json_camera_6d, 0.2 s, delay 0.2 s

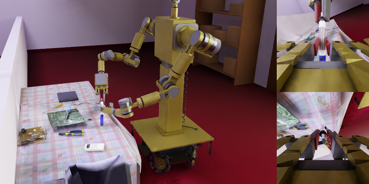R -255 55 1995, 7 90 -42, 100 -7 0, 19. L -243 119 1952, -53 -4 85, 83 19 53, 18. Base. Camera 907, 0 -94 -34
{"right": {"position": [-0.255, 0.055, 1.995], "rotation": [0.025, 0.422, 0.906, 0.998, -0.070, 0.005], "gripper": 0.019}, "left": {"position": [-0.243, 0.119, 1.952], "rotation": [0.178, -0.982, 0.070, 0.830, 0.188, 0.525], "gripper": 0.018}, "base": [0.000, 0.000, 0.000]}

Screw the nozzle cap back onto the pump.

{"right": {"position": [-0.255, 0.056, 1.994], "rotation": [0.501, 0.337, 0.797, 0.863, -0.261, -0.432], "gripper": 0.012}, "left": {"position": [-0.242, 0.117, 1.954], "rotation": [0.185, -0.980, 0.070, 0.831, 0.194, 0.522], "gripper": 0.000}, "base": [0.000, 0.000, 0.000]}
